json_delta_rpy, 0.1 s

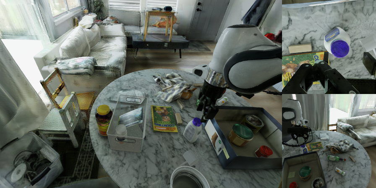R 517 4 177, -3 1 -100, -73 68 3, 64. Camera 366 465 595, 61 -49 -63, -60 -80 5

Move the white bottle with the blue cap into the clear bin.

{"arm": {"position": {"x": 0.2, "y": 0.0, "z": -5.6}}}
